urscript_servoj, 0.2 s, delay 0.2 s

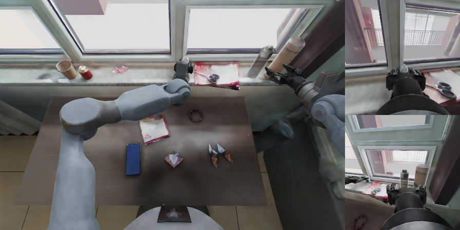R joints -108 -8 70 96 94 -12 1, 650 -441 333, 91 17 -38, 18 -98 0, 81. L joints 152 79 -105 -70 -109 -2 -47, 787 -65 231, 91 -16 -38, -17 -99 1, 37. Camera 150 0 906, 43 1 -91, 0 -100 -1
servoj([-1.8798, -0.1317, 1.2200, 1.6721, 1.6462, -0.2148, 0.0145]) # right
rq_move(55) # right
servoj([2.6578, 1.3721, -1.8239, -1.2238, -1.9109, -0.0350, -0.8133]) # left
rq_move(164) # left

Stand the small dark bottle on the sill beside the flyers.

rq_move(58) # right
servoj([2.6718, 1.3885, -1.8173, -1.1871, -1.9017, -0.0391, -0.7932]) # left
rq_move(182) # left
